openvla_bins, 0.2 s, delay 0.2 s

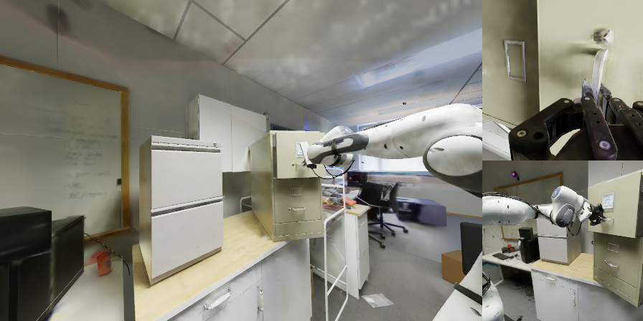R 410 22 915, -12 44 89, -8 -90 43, 12. Camera 545, -3 -100 2

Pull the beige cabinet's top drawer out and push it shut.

130 128 111 128 128 128 0
